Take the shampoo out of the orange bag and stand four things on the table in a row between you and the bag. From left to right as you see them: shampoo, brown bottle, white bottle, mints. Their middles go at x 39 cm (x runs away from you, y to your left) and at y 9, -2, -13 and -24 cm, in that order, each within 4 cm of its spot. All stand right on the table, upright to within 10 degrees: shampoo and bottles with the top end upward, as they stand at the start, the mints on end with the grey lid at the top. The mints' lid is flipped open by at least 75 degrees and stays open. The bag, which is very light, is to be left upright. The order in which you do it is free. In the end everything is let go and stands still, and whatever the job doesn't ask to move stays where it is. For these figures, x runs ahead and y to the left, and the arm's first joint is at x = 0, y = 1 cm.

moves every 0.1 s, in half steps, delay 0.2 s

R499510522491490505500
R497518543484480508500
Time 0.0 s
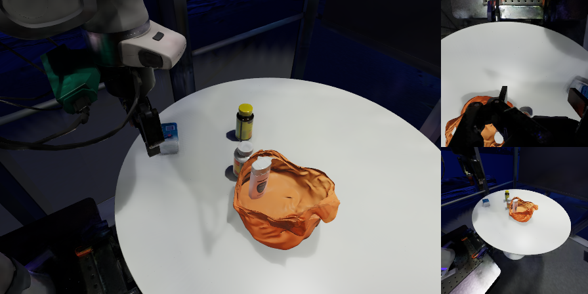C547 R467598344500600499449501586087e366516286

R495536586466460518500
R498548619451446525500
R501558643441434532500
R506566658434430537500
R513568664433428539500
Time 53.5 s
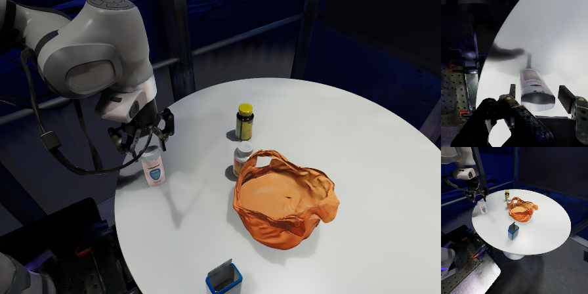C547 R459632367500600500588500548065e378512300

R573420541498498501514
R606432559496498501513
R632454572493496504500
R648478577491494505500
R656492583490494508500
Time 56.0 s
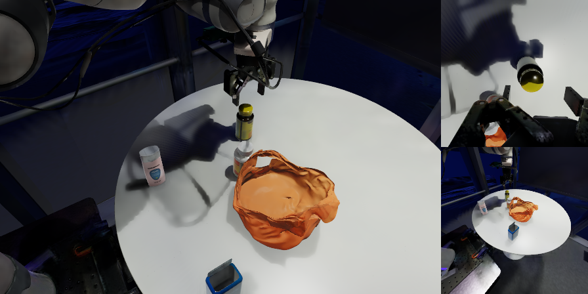C547 R521624407500600500584500554079e434531328

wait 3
R496520499
R492538501
R492560503
R495576504
R500584506
R504586507
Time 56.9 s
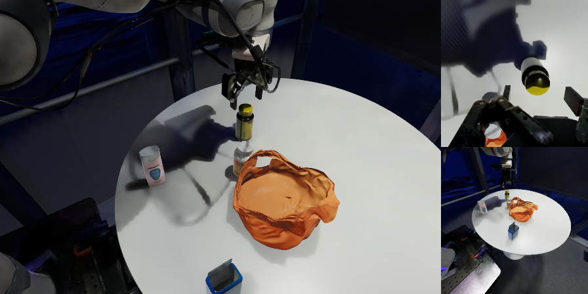C547 R519630406499600498585502553079e435532329

R506576506505500496500
R506564506505500496500
R506542506505500496500
R506524506505500496500
R504510507504500494460
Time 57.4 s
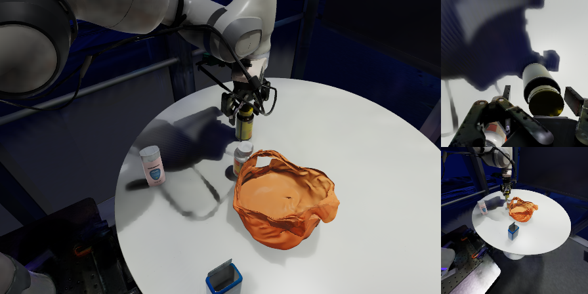C547 R519642406498600498585503553079e437535331

R504506507504500494460
R504506507504500494460
R504506505505500496460
R503504501503500497460
R500504500501500497460
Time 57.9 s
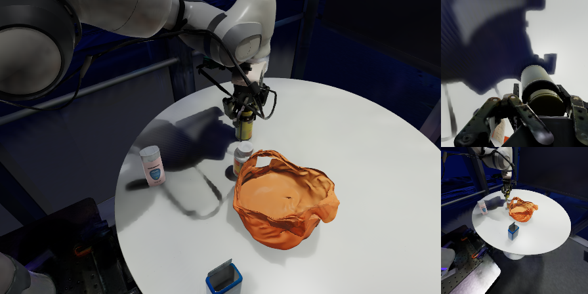C547 R519643407499600499585501553051e438535331

R499504498502500499460
R497504497500500500460
R497504497
R497504497
R497504497
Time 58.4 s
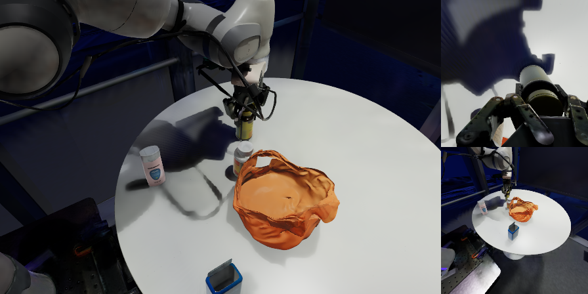C547 R520643407500600500585500553051e437534331

R497504499
R497504499
R497504499
R497504499
R497504499
R497504499
R497504499
R497504499
R497504499
R497504499
R497504499
R496480495
R496454493
R477414468
R458374444
R430350411
R410342389
R392362367
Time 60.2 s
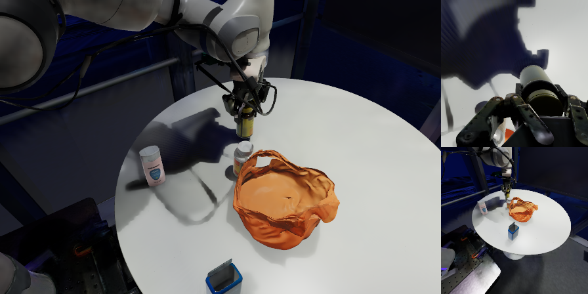C547 R518633403502600499585499552050e431529327

R382384356502496506490
R373436348502496506490
R368478346504496505490
R369514348
R375532354504496501490
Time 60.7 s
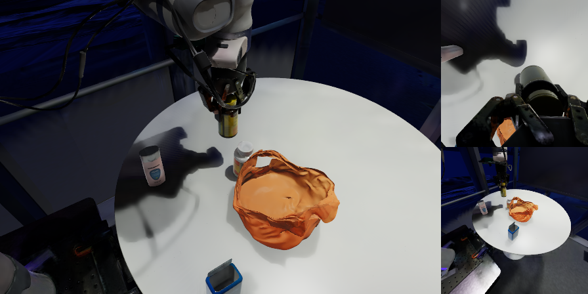C547 R499618375500600498585502552050e407515312

R382536360506496498490
R387534365507496496490
R405534386507496496490
R422532406509496495490
R451538447509496495490
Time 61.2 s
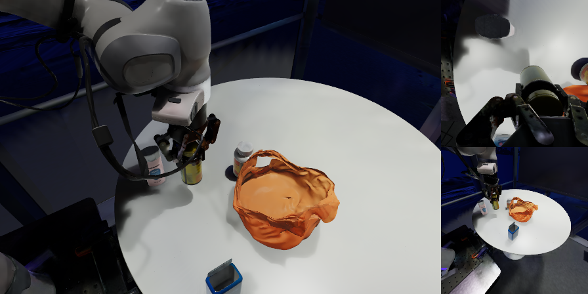C547 R479630348498600497585504552050e389511302

R475542477509496495490
R496534499507496496490
R508528510505498496490
R515518514506498498490
R518516517506498498490
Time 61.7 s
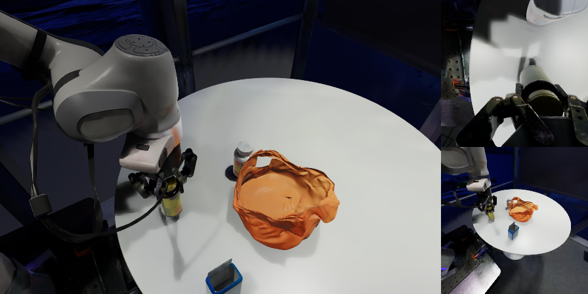C547 R472639341500600498585501552050e382511298

R519512519
R519508519
R517502520
R516502518
R516502518
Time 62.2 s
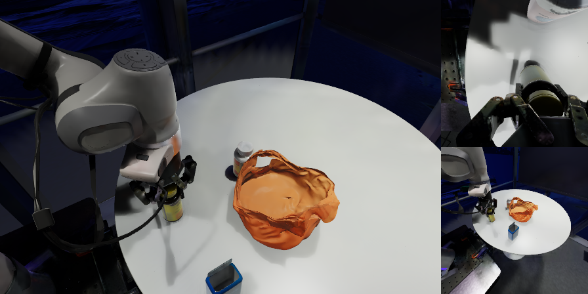C547 R473642341501600499585500552050e384511299

R515502518
R515502518
R515502518
R515502518
R515502518
R507502508503498501521
R497502499503498501521
R498502501503498501521
R503496501503498501514
R511466507504498499505
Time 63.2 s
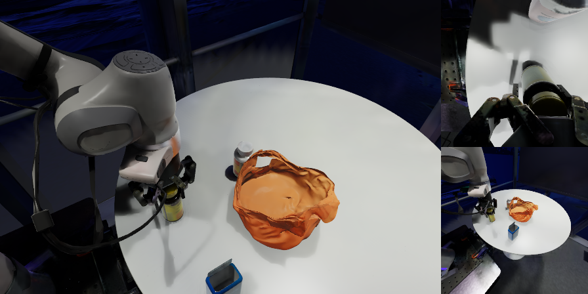C547 R471644340500600498585501552069e383511299

R516438511
R522394516504496499511
R527354518502496499511
R561346543499496498508
R593356564497496497500
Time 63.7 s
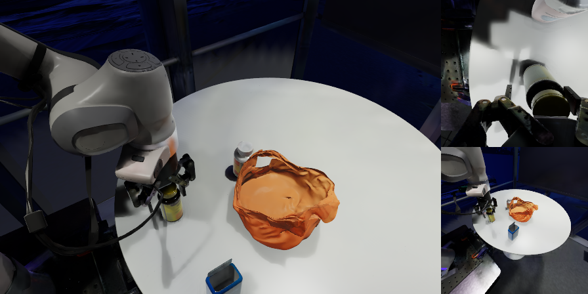C547 R472638341501600498585500552083e382511298

R620390582491496497500
R638422591485498499500
R652454601483500499500
R660474607482500502500
R662490606482500502500
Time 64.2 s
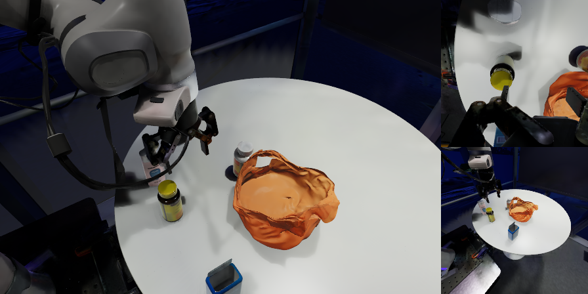C547 R491618354509599495584495553083e389512302

R659496603484500501500
R635516588486502503500
R609532573491502503500
R572538552493502504500
R546538535495500504500
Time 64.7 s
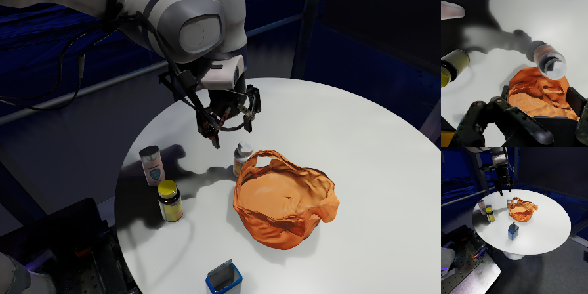C547 R513623368511599488585497553083e411515312

R528516527
R522498522
R522484520
R522478520
R519480519
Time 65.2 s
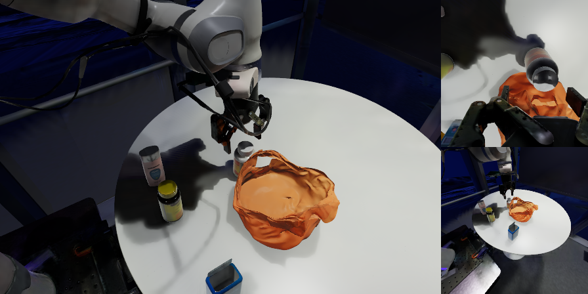C547 R515629369509599486585500553083e419518315

R518482517
R516486516
R509492509
R503496503
hold
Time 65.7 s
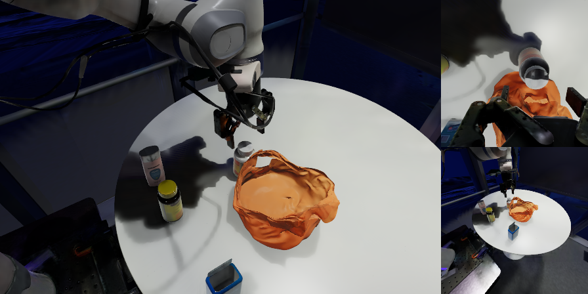C547 R518627372511599487584498554083e420519316

R499500496
R498500494
R497500497
R497498497
hold
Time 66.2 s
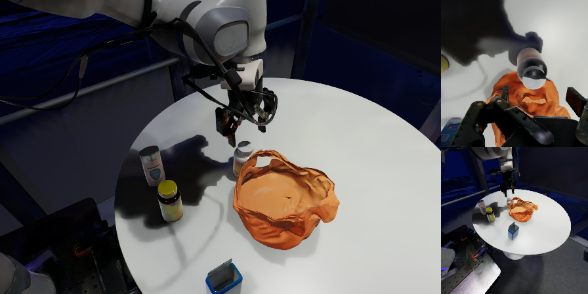C547 R518627372509599486584500553083e421519316

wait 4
R496516499
R494536502
R494556502
R497574503
R500584506
R503588508
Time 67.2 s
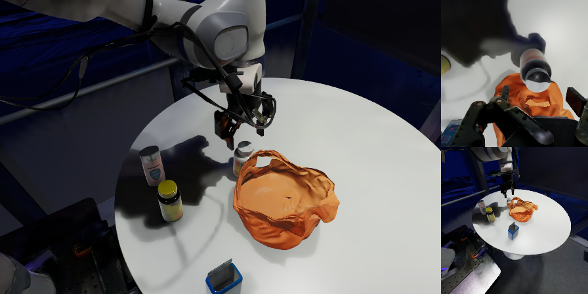C547 R516631371508598484585502553083e422520317

R505578509
R504568507
R506544506
R506526504
R508514504503500495460
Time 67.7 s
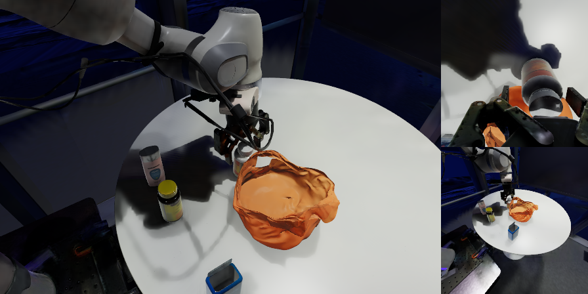C547 R516644372507598484585502553083e427523318

R506508504503500495460
R506508504503500495460
R506508504503498495460
R503508503501498496460
R501508502501498497460
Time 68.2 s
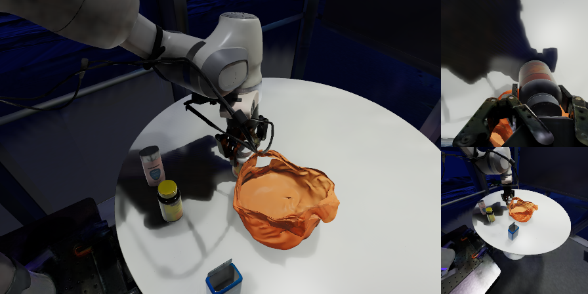C547 R517644372508598485585501553057e427523319

R498510501501500497460
R497510499502500499460
R497510499
R496510499
R496510499
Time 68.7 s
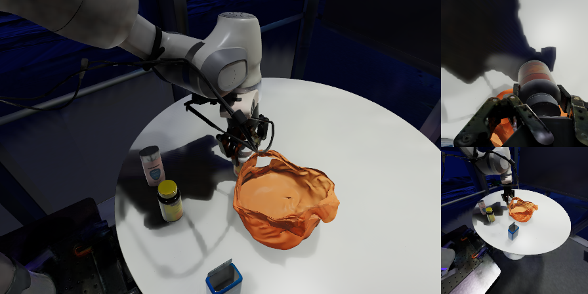C547 R517644372509598485584500554057e426523319

R496510499
R496510499
R496510499
R496510499
R496510499
R496510499
R496510499
R496510499
R496510499
R496510499
R496510499
R496484499
R496458499
R496404499
R495354497
R492310496
R486288496
R463310464501494508490
R441342431501490508490
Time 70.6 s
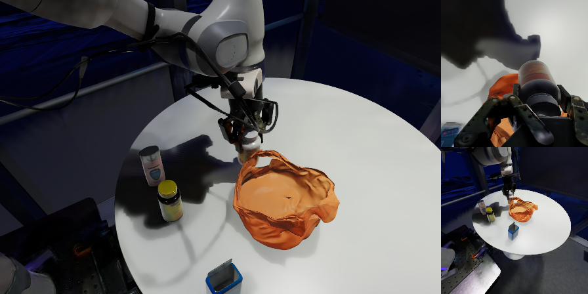C547 R520624372513598484585497552057e419519316

R418402386501484510490
R403448353503482509490
R387480333503480509490
R381494327503478508490
R385522338505476503490
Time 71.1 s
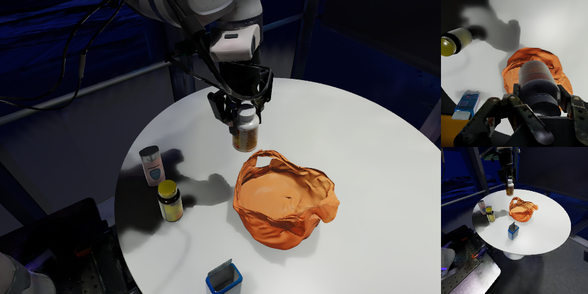C547 R511606353511598484581500558057e402513307

R389546351506476500490
R403588381508476499490
R419618403506476500490
R439622430506478500490
R457616447504482499490
